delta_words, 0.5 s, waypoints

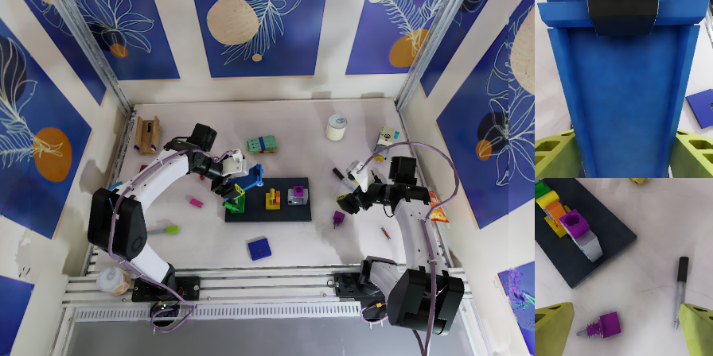R 232 803 425, -54 69 48, 67 0 74, 79. L -95 796 449, 71 71 -2, -1 -1 -100, 60. Camera 949, -2 86 51, 100 2 0

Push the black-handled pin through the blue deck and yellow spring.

R down 1 near 1 tipaway 0 open 1 L right 2 down 5 near 1 tipaway 0 close 40
